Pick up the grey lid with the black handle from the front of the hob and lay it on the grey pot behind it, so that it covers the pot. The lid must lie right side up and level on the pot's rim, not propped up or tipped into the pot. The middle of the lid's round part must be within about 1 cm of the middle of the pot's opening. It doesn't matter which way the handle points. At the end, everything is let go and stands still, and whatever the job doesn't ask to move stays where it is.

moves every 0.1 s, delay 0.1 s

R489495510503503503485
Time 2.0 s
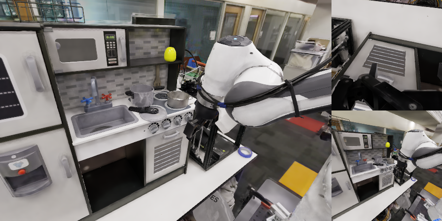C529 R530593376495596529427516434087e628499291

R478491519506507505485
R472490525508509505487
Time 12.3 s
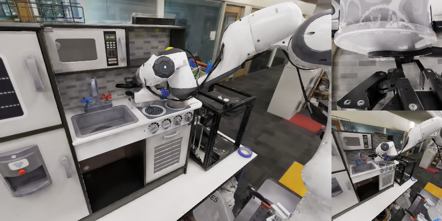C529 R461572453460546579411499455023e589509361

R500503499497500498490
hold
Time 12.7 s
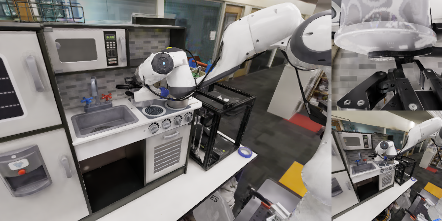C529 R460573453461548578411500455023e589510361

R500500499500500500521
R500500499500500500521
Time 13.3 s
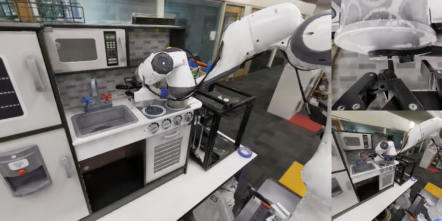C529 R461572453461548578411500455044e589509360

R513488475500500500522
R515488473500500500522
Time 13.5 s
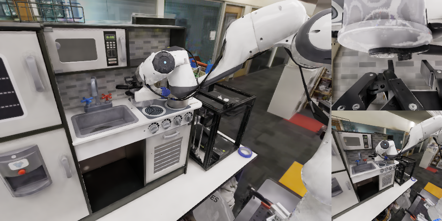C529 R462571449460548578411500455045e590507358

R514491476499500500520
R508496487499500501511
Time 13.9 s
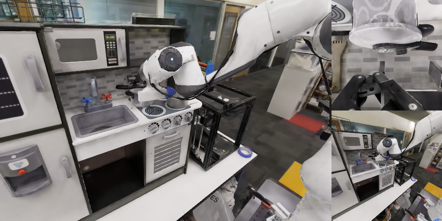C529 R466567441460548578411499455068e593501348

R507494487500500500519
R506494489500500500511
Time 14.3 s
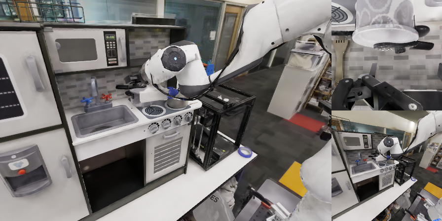C529 R469565437460548578411500455087e594499343

R504497493
R504496493
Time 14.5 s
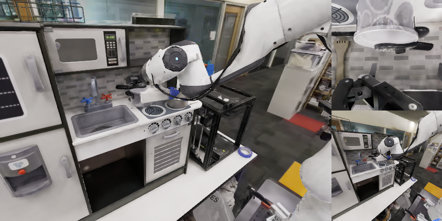C529 R469565436460548578411500455087e594499341

R504497493
R503498496
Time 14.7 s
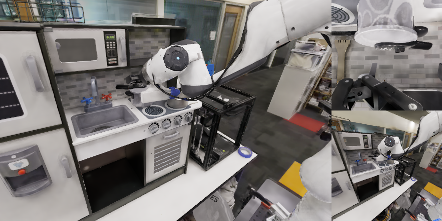C529 R470565435460548578411500455087e594498340

R502498498
R500499500
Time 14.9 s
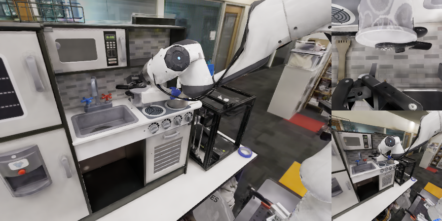C529 R470564434460548578411500455087e595498339

hold
hold
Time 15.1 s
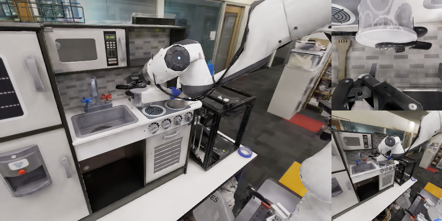C529 R470564434460548578411500455087e595498339

hold
hold
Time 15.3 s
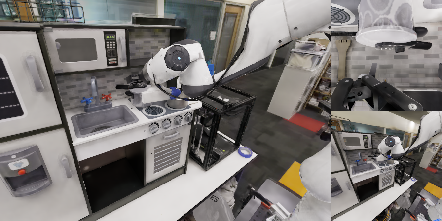C529 R470564434460548578411500455087e595498339

hold
hold
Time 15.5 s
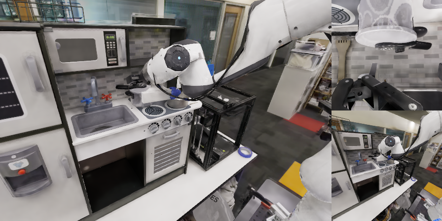C529 R470564434460548578411500455087e595498339

hold
hold
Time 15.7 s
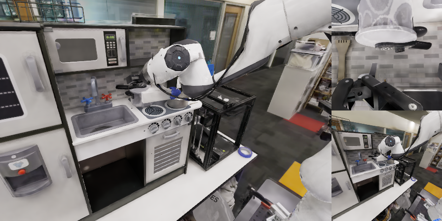C529 R470564434460548578411500455087e595498339

hold
hold
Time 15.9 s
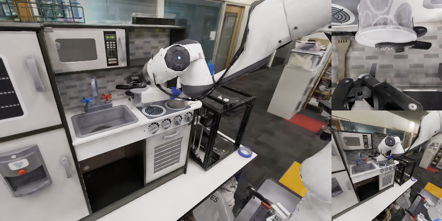C529 R470564434460548578411500455087e595498339

hold
hold
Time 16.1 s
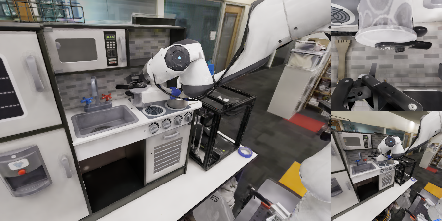C529 R470564434460548578411500455087e595498339

done
